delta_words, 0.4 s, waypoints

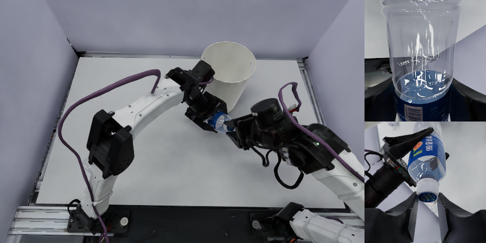R 146 555 272, -21 76 61, 27 64 -72, 28. L 133 647 335, 53 84 -7, 65 -36 67, 56. Camera 799, 1 88 47, 100 -1 0

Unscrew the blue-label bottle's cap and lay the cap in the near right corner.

R right 1 away 1 tipaway 4 ccw 14 tipright 12 close 28 L near 1 tipaway 0 close 41
